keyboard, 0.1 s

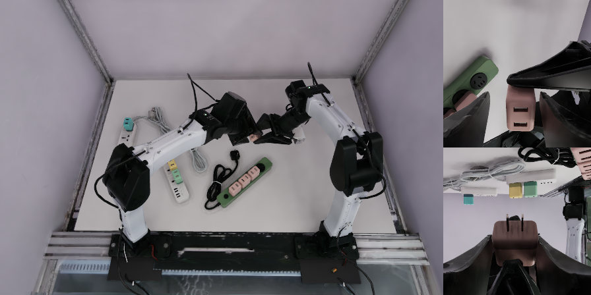R 104 770 479, -63 77 -11, 16 -1 -99, 41. L 84 768 485, 53 72 45, 76 -64 13, 49. Camera 945, -2 87 49, 100 3 0

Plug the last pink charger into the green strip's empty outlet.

R> x41 L> x1
